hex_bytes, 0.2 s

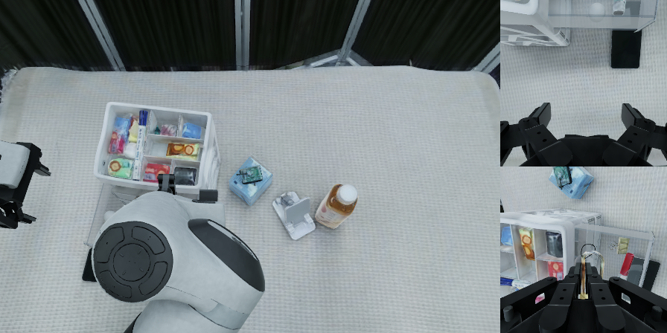R -133 623 163, -11 92 38, -3 38 -92, 5. L -404 684 202, 8 100 -1, -11 0 -99, 85. Camera 884, 1 93 36, 100 -1 0

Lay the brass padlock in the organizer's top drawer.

8498869607FE80D806FFF800800800800800800010
